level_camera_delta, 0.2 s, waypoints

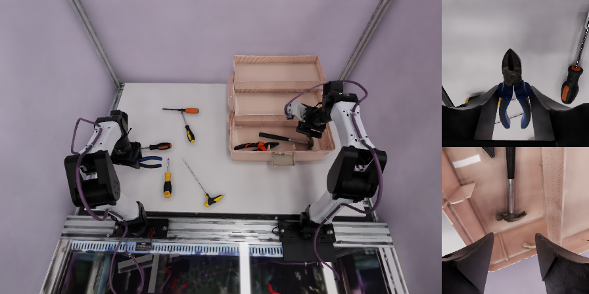R 336 777 560, -27 90 34, 20 -29 93, 58. L -348 859 456, -16 99 -1, 1 1 100, 42. Camera 944, -1 85 52, 100 1 0

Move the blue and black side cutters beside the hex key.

R500500500500500500501 L501500501501500500458
